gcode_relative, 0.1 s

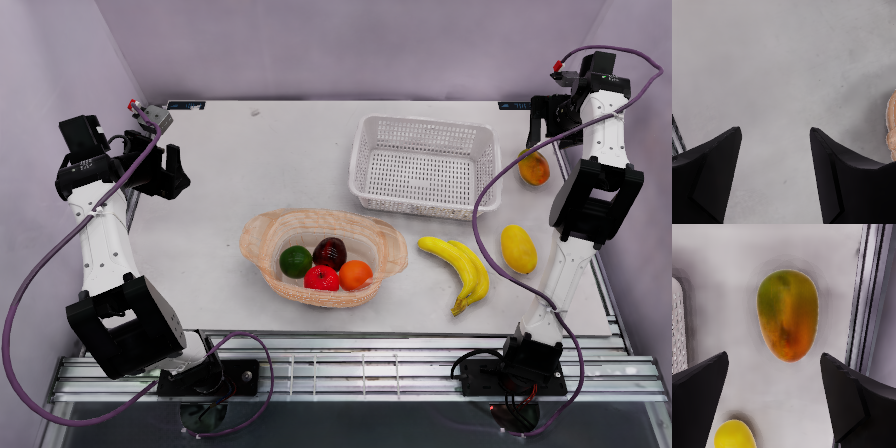R 511 -449 132, 49 3 -87, -1 -100 -4, 75. L 340 369 240, 74 -34 -59, -41 -91 0, 59. Camera -204 30 933, 52 2 -85, 0 -100 -2

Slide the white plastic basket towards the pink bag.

T1 G91 G1 X-7.4 Y12.6 Z2.0 A1.0 B-0.5 C-1.3 S70.2
T2 G91 G1 X0.0 Y0.0 Z0.0 A0.0 B0.0 C0.0 S58.9
